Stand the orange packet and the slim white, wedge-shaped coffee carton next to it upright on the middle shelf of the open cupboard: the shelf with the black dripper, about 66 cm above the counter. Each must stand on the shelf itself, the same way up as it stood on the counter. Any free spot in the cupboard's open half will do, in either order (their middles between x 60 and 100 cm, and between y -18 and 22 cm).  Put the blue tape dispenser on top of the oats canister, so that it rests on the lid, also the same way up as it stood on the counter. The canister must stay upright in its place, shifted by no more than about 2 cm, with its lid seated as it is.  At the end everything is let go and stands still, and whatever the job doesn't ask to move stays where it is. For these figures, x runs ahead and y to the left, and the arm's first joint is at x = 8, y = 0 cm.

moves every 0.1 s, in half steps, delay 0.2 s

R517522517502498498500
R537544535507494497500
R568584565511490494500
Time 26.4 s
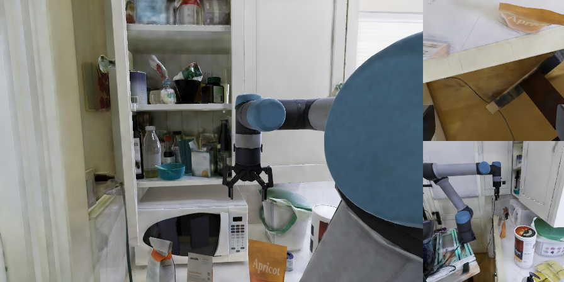C507 R526565404499600501599501484085

R594618590516486491500
R613644607518482489495
R626660617520480487495
R632668618520480487494
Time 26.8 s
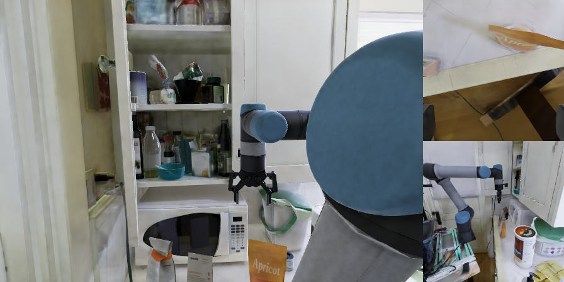C507 R532573411501600505599500487085

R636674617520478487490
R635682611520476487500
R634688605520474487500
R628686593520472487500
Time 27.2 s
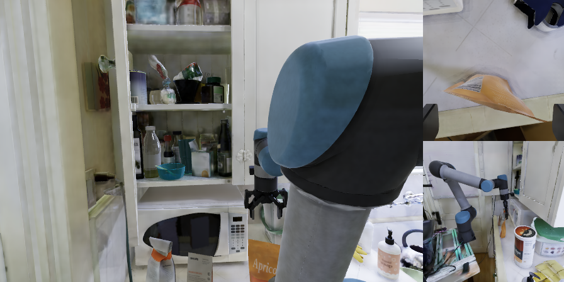C507 R547592427505599515600496496080

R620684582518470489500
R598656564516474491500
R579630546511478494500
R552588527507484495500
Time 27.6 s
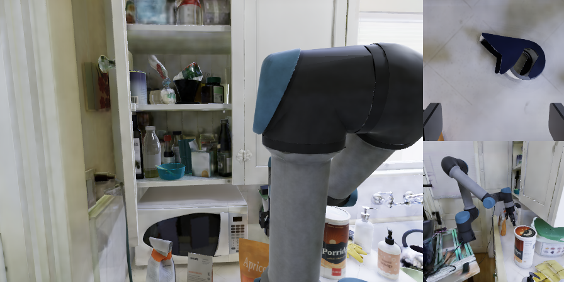C507 R563613440508597524599491506075

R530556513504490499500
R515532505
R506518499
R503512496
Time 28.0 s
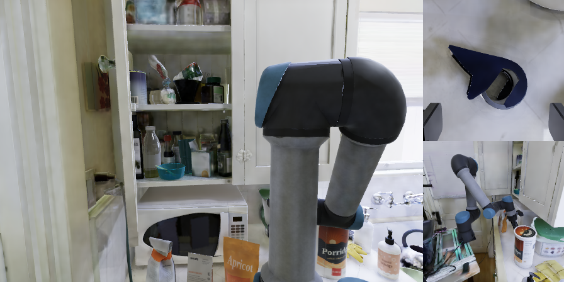C507 R571625445508595529598488513075

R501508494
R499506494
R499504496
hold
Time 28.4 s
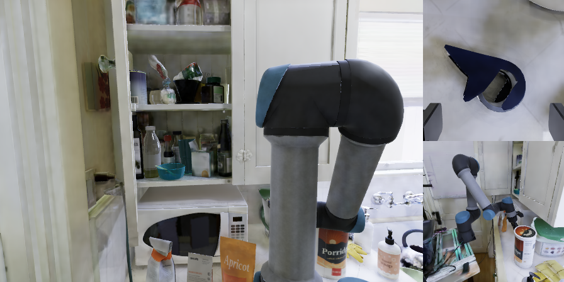C507 R571627445508595529598488514075

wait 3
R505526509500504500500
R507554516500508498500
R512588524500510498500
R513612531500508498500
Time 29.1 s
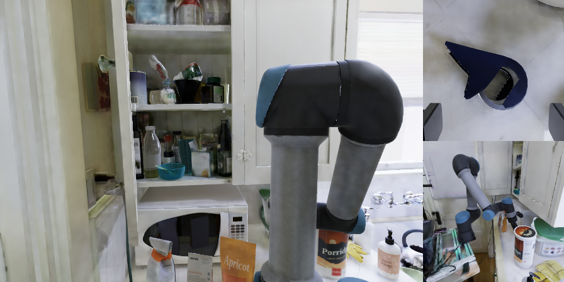C507 R571628444507595529598488514075

R511610530500506500500
R509598528
R506570521500502500460
R505546517500502500460
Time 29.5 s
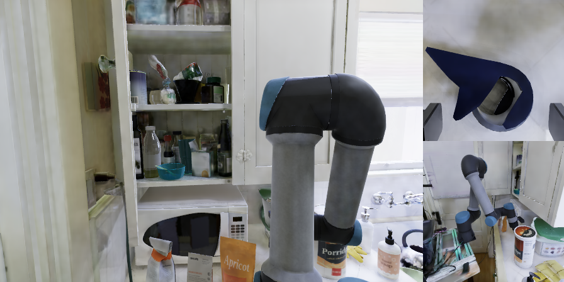C507 R573640447509596528599488510075

R504526511500500500460
R503514509
R501506506502500498460
R501502506502500498460
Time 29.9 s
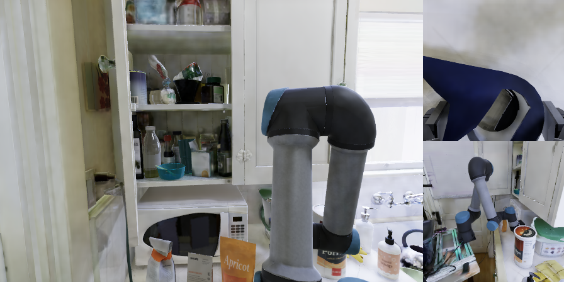C507 R573647449509596528599488510057

R501500504502500498460
R499500504500500500460
hold
hold
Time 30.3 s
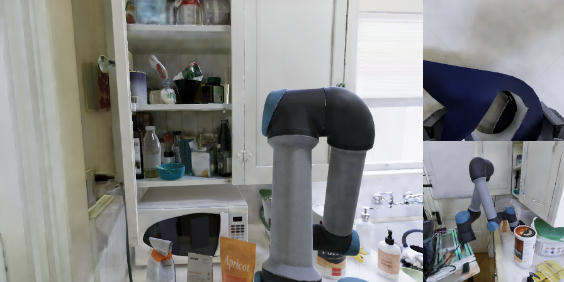C507 R574647450509595529599488510052

R497468491
R495438483
R495382469
R497336457
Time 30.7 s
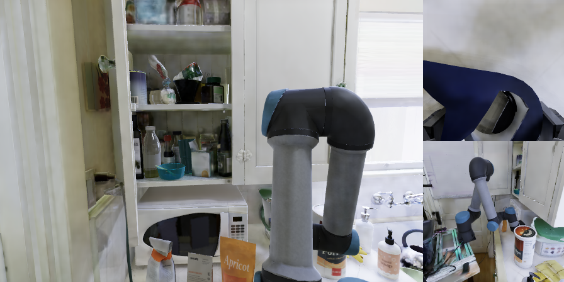C507 R573646450509596528599488510052

R501300449
R506278444
R518266446
R529260448502500498490
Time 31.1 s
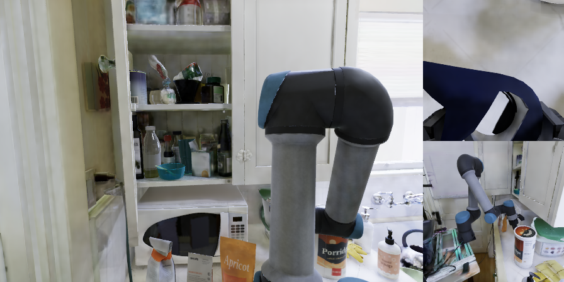C507 R573633446509596528599488510052

R550264456
R567268463
R593296478
R616322488
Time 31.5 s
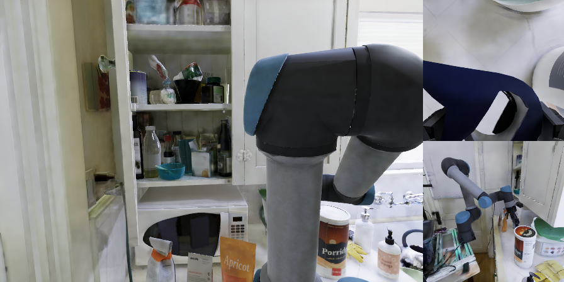C507 R576602440509596528599488510052

R651368506
R679404519
R688448527
R689482531
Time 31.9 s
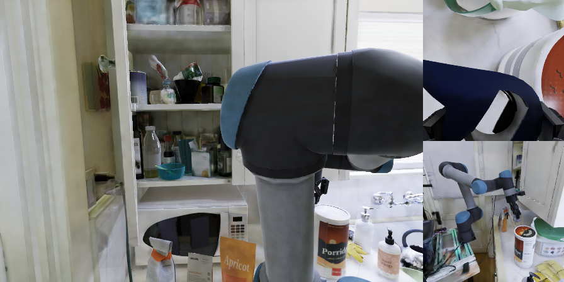C507 R587582438509595528599487510052

R652512527
R614532520
R573530513
R543522508
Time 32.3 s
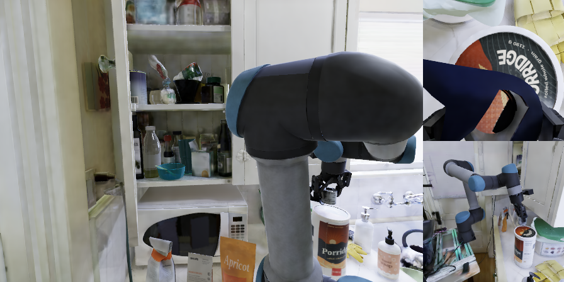C507 R611577442509595528599488510052

R524510504
R512504502
R504502499
hold
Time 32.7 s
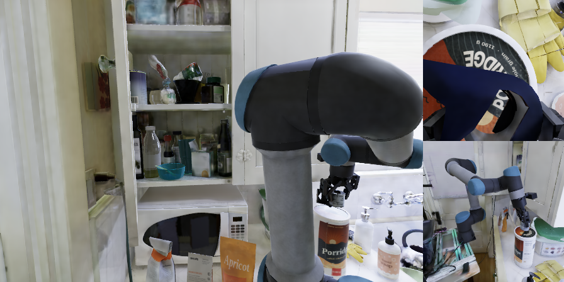C507 R618580444509595529599487510052

hold
R496498499
R496496499
R496496499
R496498499
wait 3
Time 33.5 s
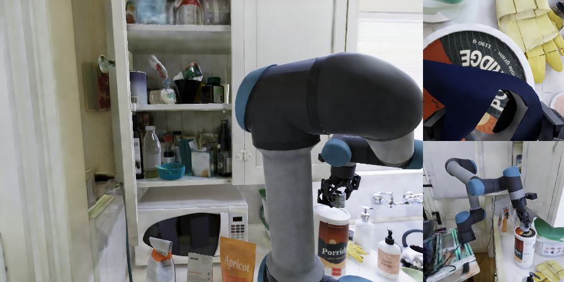C507 R618581443510595529599487510052

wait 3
R502522500
R502544500
R500542500
R500536500
R500524500500500502528
R500516500500500502528
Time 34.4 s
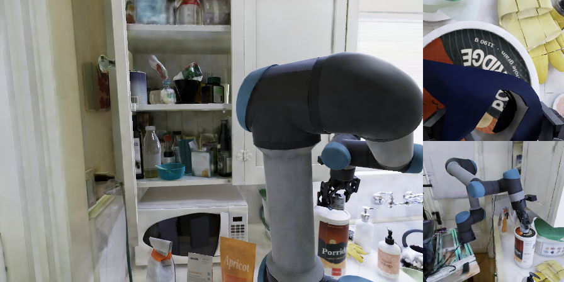C507 R618584443510595529599487510052

R502510500500500502528
R502506500500500500528
R502504500500500500524
R502504500500500500509
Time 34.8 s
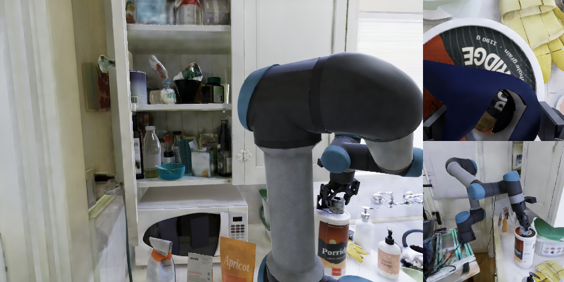C507 R618586443509595529599488510063

hold
hold
hold
hold
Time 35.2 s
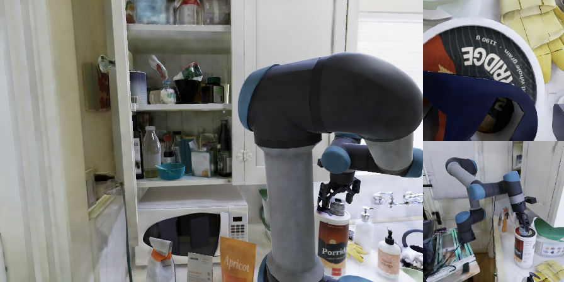C507 R618586443509595529599488510080

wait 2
R497474493
R497452485
R492422476
R491398472
R480402466504494501500
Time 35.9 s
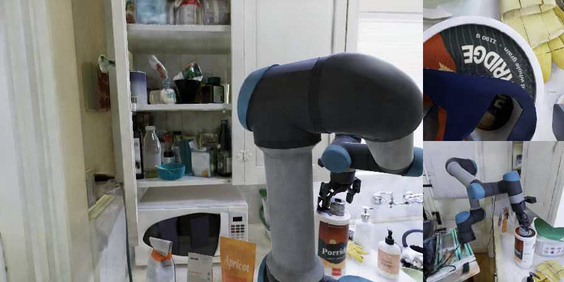C507 R618585443509595528599488510080

R468414464506488501500
R429448451517472507500
R397478441525456510500
R358516432535440518500
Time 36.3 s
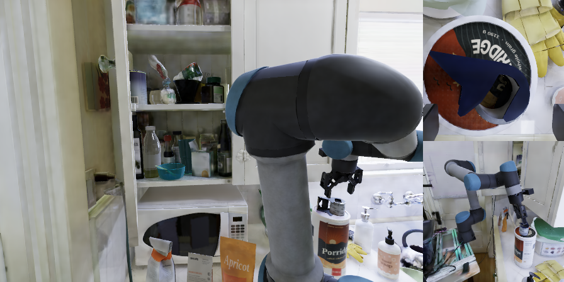C507 R615574439508595530599488512080

R330546430543426524500
R310572434545418530487
R301588441547414533487
R297598444546414539477
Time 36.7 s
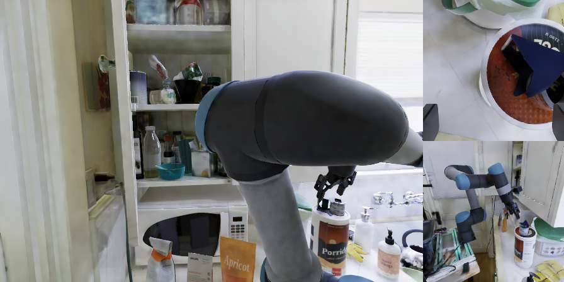C507 R600575431493591541594493533080

R296604448545414542477
R296606448542414548483
R298608446542416552485
R312600449536422551493
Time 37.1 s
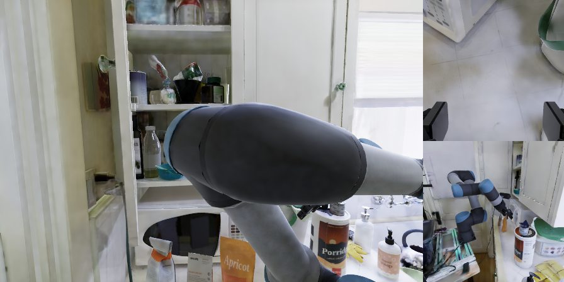C507 R576587424463579548577497564063

R326592449530428550495
R357574459521442542500
R386558466515454533500
R423538476508470522500
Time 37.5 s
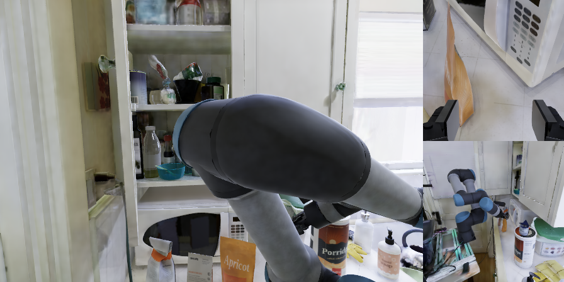C507 R556598419435563543555499584052

R452522483505482515500
R473512489503490509500
R485506493501494504500
R490502496
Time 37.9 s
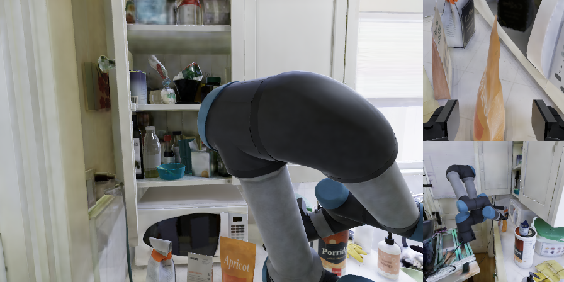C507 R543605415421551533538500592052

R494500497
R496500499
hold
hold
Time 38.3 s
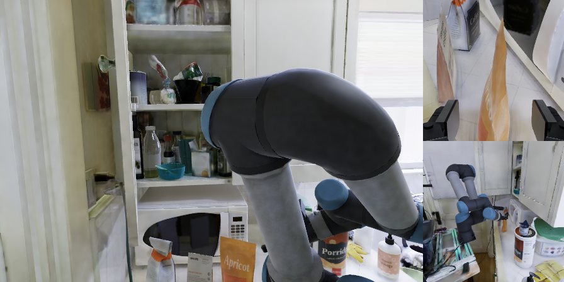C507 R542605414420550532537500593052

hold
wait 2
R482524511
R462550522
R434586531
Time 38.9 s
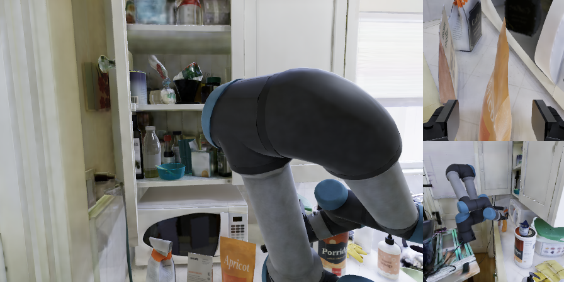C507 R542605414419550531536500593052

R410614539
R413612535
R418600528
R438570518500502502460
